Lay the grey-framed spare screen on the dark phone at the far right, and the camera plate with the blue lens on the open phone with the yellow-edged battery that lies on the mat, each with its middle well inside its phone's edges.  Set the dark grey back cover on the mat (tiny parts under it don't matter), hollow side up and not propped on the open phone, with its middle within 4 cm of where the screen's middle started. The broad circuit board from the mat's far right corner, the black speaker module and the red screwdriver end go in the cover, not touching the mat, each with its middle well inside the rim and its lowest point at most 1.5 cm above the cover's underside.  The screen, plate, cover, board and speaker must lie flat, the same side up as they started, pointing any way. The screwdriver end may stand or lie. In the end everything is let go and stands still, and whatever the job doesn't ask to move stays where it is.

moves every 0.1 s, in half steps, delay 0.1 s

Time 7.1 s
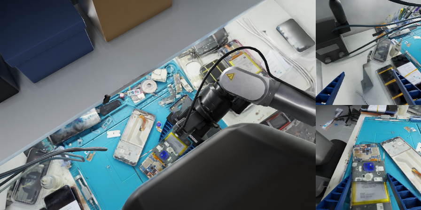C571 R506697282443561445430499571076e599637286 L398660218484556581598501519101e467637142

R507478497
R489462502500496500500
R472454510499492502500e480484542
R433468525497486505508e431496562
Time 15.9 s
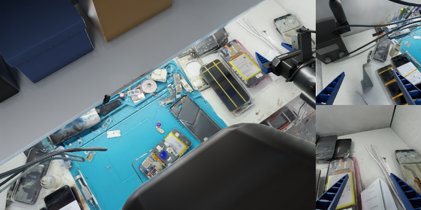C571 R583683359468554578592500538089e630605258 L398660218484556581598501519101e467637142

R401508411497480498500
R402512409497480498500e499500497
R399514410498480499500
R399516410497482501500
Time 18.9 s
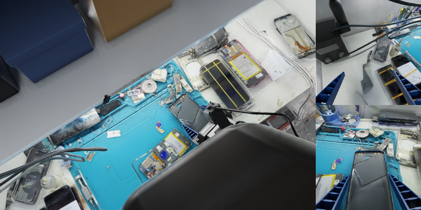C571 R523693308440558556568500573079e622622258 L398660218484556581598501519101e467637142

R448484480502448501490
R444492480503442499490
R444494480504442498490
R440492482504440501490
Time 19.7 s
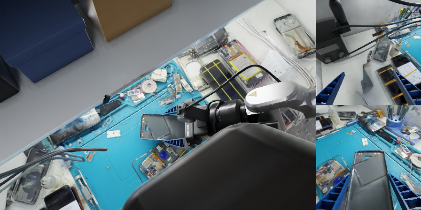C571 R501690297418557496496502600079e610608299 L398660218484556581598501519101e467637142

R439500491506442502490
R436500484503440502490
R438504485504440501490
R441506485504444501490
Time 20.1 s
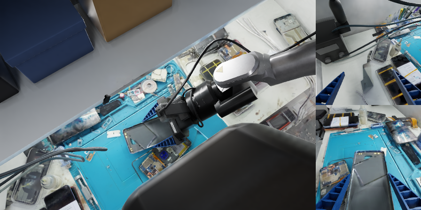C571 R490691292427557463455501589079e590605314 L398660218484556581598501519101e467637142

R445506485504448501490
R461504491503464499490
R472502496502478501490
R488504500500490500490
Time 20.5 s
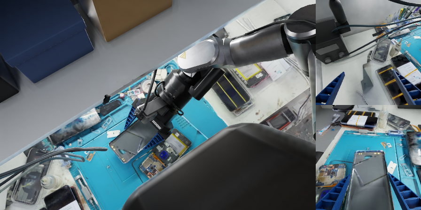C571 R480692289442557443430500571079e571607319 L398660218484556581598501519101e467637142

R496502499
hold
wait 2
R500516500
R500532500
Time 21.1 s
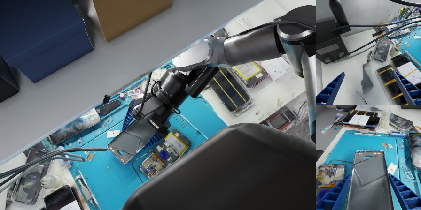C571 R479693289443557441428500569079e568609319 L398660218484556581598501519101e467637142

R501536498
R501530498
R501518498500500500514
R501508498500500500510
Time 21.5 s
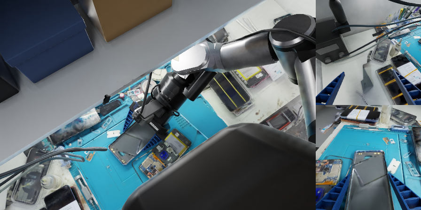C571 R479698289443557441428500569080e567612318 L398660218484556581598501519101e467637142

R500488500500500500506
R500472500
R504458519502508501500
R509456534502514501500
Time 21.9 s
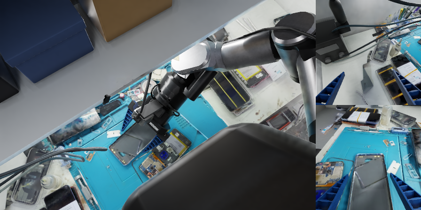C571 R479695289443557441428500570088e569611318 L398660218484556581598501519101e467637142

R515472568500528500494
R520488590500540500494
R530502604501548498491
R534502601499548497494
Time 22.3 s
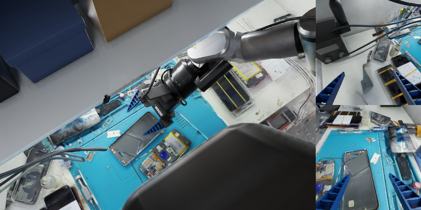C571 R482690303431557456445499584082e578606318 L398660218484556581598501519101e467637142

R537500601499548497491
R540500600500550500494
R542500597500550500491
R547502593499550497494
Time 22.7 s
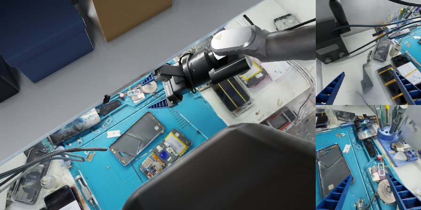C571 R489690324420558482478499598071e589605315 L398660218484556581598501519101e467637142

R544498586499548497492
R544498579498544499495
R533500555500532500495
R523502534500520500500
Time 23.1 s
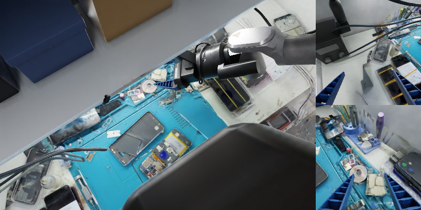C571 R497689342419559508510500599063e597604311 L398660218484556581598501519101e467637142

R510500514500508500500
R506500506
hold
hold
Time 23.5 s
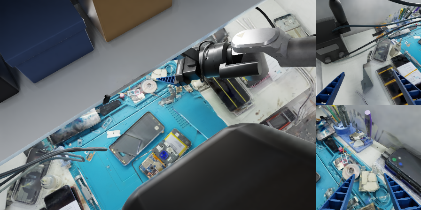C571 R498690344420559513516500599061e598605310 L398660218484556581598501519101e467637142

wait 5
R504520498500504500500
R505540496500508500500
R503546492497506501500
R501538496
R500522500500500500473
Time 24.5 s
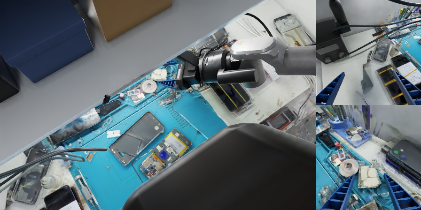C571 R499696344421559516520500598061e599610308 L398660218484556581598501519101e467637142

R498510499500500500473
R499502497500500500484
R499502497500500500487
R499484497500500500487
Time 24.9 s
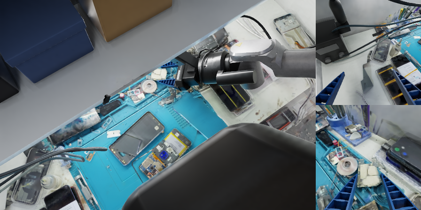C571 R499697344421558516520500598048e598611307 L398660218484556581598501519101e467637142

R499464497500498500487
R494454477500486500490
R489456455500476500490
R482472421500458500490
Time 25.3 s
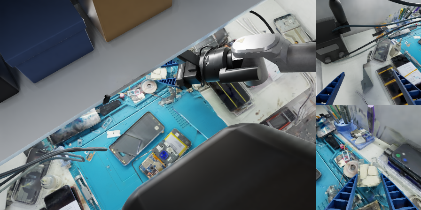C571 R499691341420559511514500599048e599606309 L398660218484556581598501519101e467637142

R479486400500448500490
R478498392500444500490
R476502391500442500490
R475508395500444500490
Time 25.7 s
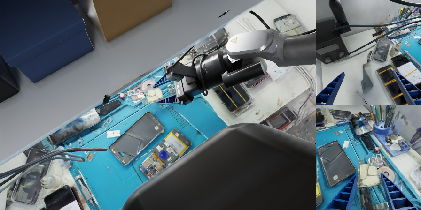C571 R495689320421559481477500597048e595603312 L398660218484556581598501519101e467637142

R477510401500448500490
R482510429500462500490
R486506452500476500490
R493504481500490500490
